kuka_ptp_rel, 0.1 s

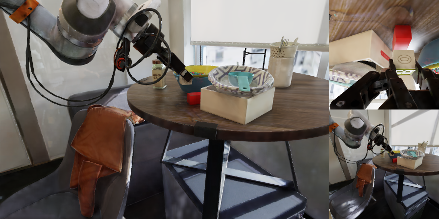R joints -82 -8 48 -136 -31 175 40, 547 -338 87, 50 -49 -72, 67 74 -3, 30. Camera 70 -618 209, 74 56 -37, 59 -81 -5

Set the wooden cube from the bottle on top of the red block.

PTP_REL {A1 -1.47, A2 0.74, A3 1.21, A4 0.55, A5 -3.40, A6 -0.17, A7 2.86}
GRIP(0.2)
